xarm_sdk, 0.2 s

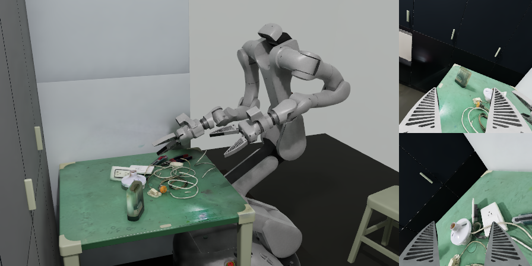R 544 -60 144, 92 -3 -39, -31 -68 -67, 119. L 359 254 260, 94 -1 -34, 11 -94 33, 119. Camera 955 1693 877, -32 -88 -34, -94 34 0
right.set_servo_cartesian([543.9, -59.6, 144.5, -120.7, -39.4, -71.0])
right.set_gripper_position(843)
left.set_servo_cartesian([359.3, 254.3, 259.8, 135.3, -61.6, 47.9])
left.set_gripper_position(842)

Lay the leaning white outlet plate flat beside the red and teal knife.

right.set_servo_cartesian([555.2, -54.9, 113.0, -126.5, -38.8, -69.3])
